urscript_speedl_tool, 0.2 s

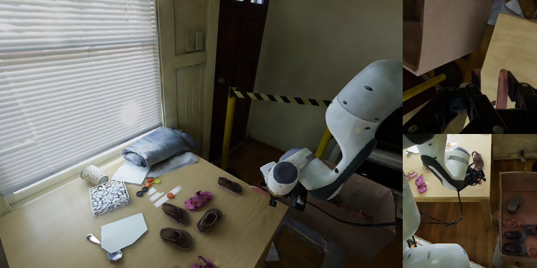R 351 682 617, 25 83 50, -36 56 -75, 38. Camera 754, 2 52 85, 100 -3 0

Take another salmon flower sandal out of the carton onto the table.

speedl(in_tool([0.002, 0.000, 0.000, 0.00, 0.00, 0.00]), a=5)
rq_move(255)
